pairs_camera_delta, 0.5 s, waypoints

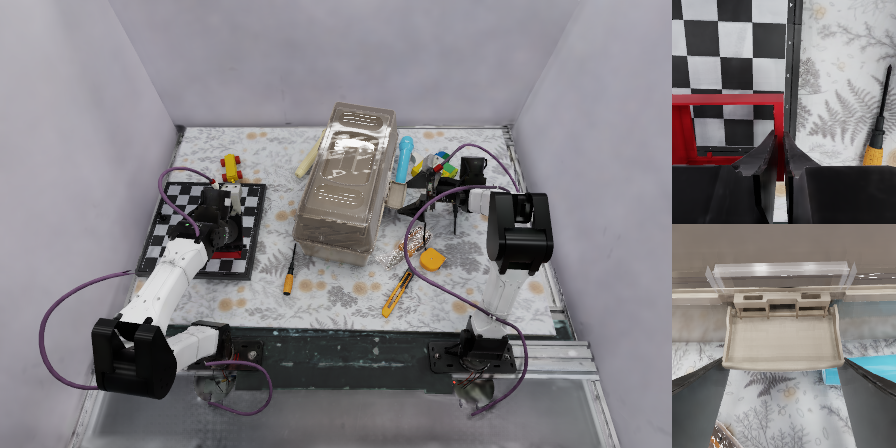R 192 -75 1045, -94 -10 32, 26 -82 51, 89. L -252 46 960, 4 -5 100, 100 -2 -4, 5. Camera 947, -2 -52 -86

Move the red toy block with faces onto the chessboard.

R: position x=+0 y=-1 z=+2 rotation rx=+1.4 ry=+0.8 rz=-0.3 grip=-11 | L: position x=-9 y=+28 z=+22 rotation rx=-0.2 ry=-2.5 rz=-2.6 grip=-5
